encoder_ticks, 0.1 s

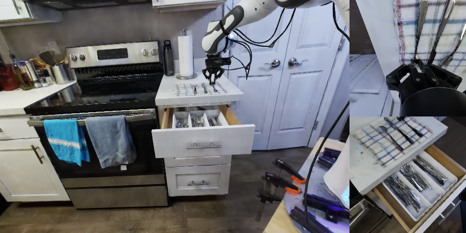R joints -17 36 -2 -87 -4 133 28, 708 -255 24, 14 -13 -98, 69 72 0, 22. Camera 63 605 318, 69 -57 -44, -66 -75 -7
1852,2454,2028,1056,2003,3563,2368,22

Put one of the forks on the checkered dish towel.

1852,2454,2028,1056,2003,3564,2368,42
